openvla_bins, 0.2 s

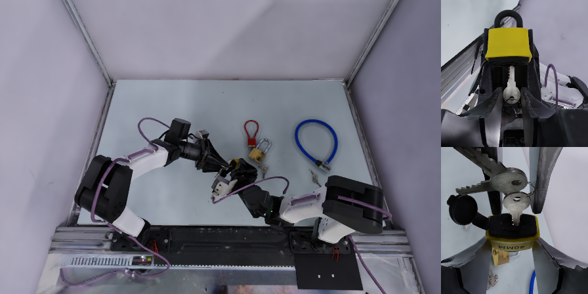R 61 67 941, -46 -67 58, 37 -74 -55, 43. L 10 64 906, 92 24 31, 37 -75 -54, 19. Camera 966, 0 -51 -86

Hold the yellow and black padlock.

128 128 128 128 128 128 0 128 128 128 128 128 128 0
